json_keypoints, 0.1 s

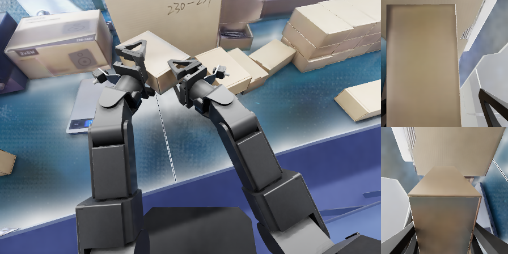R 573 70 196, 72 69 -3, -3 -1 -100, 59. L 605 144 208, 95 -30 1, -1 0 100, 99. Base. Camera 217 24 517, 50 0 -87, 0 -100 0
{"right": {"points": [486.2, -13.2, 199.7, 574.0, 70.3, 235.4, 571.5, 69.3, 156.5]}, "left": {"points": [490.2, 179.2, 206.6, 604.1, 143.6, 267.4, 605.5, 143.6, 148.5]}, "base": [0.0, 0.0, 0.000]}

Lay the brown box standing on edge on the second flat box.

{"right": {"points": [486.4, -15.0, 202.1, 573.8, 67.8, 218.8, 572.9, 67.5, 180.1]}, "left": {"points": [490.2, 179.2, 206.6, 604.1, 143.6, 267.8, 605.5, 143.6, 148.1]}, "base": [-0.1, 0.0, 0.000]}
